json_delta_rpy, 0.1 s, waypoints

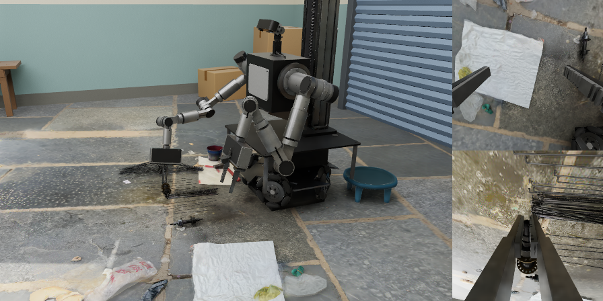R 516 -192 83, 16 23 -96, -99 9 -14, 7. L 392 399 306, 29 0 -96, -1 -100 0, 92. Camera 862 1675 937, -32 -88 -34, -94 34 0

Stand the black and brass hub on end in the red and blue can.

{"right": {"position": {"x": -26.0, "y": -84.5, "z": 68.6}, "rotation": {"roll": -16.4, "pitch": -2.0, "yaw": 8.9}, "grip": 0.00}, "left": {"position": {"x": 0.0, "y": -0.2, "z": 0.1}, "rotation": {"roll": 0.0, "pitch": 0.0, "yaw": -0.1}}}
